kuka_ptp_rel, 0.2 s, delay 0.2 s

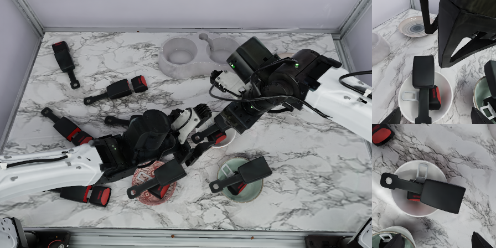R joints 43 104 93 -61 2 -4, 307 -124 165, 25 19 -95, 72 -69 5, 71. L joints -58 102 57 18 2 1, 263 -36 145, 45 -77 -45, -87 -50 -1, 76. Camera 1 -6 720, 44 2 -90, 1 -100 -1

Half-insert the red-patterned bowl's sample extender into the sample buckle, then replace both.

R: PTP_REL {A1 2.52, A2 2.52, A3 -2.46, A4 3.69, A5 0.51, A6 1.19}
R: GRIP(72.4)
L: PTP_REL {A1 -1.62, A2 -10.77, A3 -13.39, A4 6.52, A5 -0.69, A6 -0.50}
L: GRIP(77.0)
